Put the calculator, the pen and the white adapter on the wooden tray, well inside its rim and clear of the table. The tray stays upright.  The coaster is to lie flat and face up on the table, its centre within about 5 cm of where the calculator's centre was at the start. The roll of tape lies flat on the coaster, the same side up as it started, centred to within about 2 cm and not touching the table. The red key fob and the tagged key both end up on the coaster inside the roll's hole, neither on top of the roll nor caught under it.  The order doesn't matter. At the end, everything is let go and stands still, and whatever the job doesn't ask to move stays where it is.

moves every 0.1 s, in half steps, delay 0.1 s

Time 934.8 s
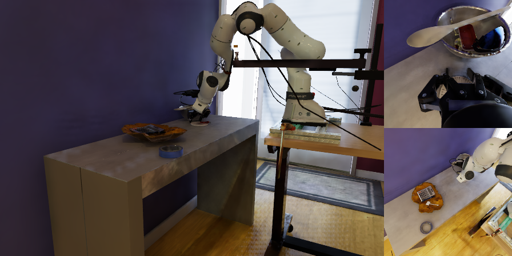C512 R501585674475574562593500538060e562446599

R502494499
R502494499
R502494499
R502494499
R502494499
R502494499
R502496499
R504496501
R504498501
R506498500
R506500498
R504500499
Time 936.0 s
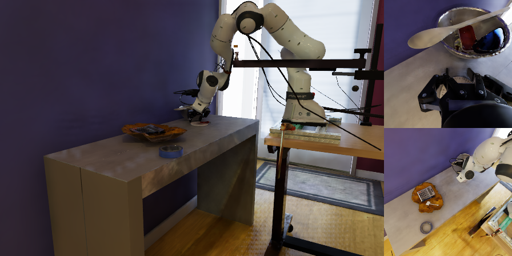C512 R501585674475574562593500537060e562445599

hold
R502500495
R504504488
R508508480
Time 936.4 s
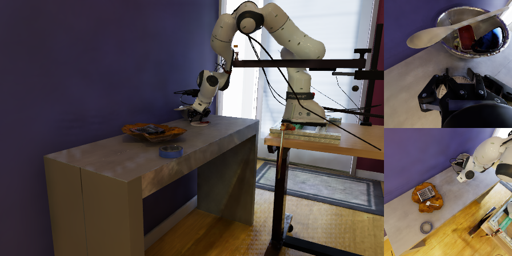C512 R502585674475575562593500537060e562445599

R513510470
R519510462502498499500
R523506456503496501500
R532510451
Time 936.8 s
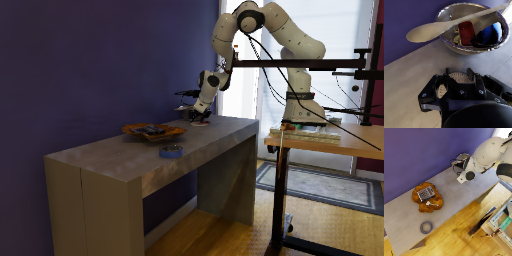C512 R503586670475575561592499539060e563444598

R536508450503498501500
R538508449503498501500
R539508447
R541508448503498501500
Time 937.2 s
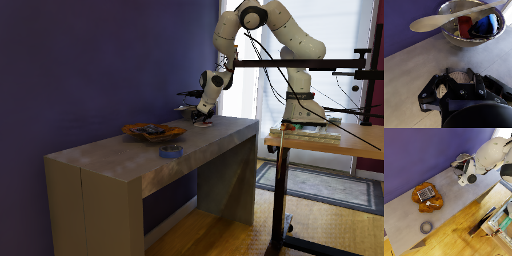C512 R507586663474576560591499541060e565441596

R541508448503496501500
R541506448
R542506450501498502500
R540508450501498502500
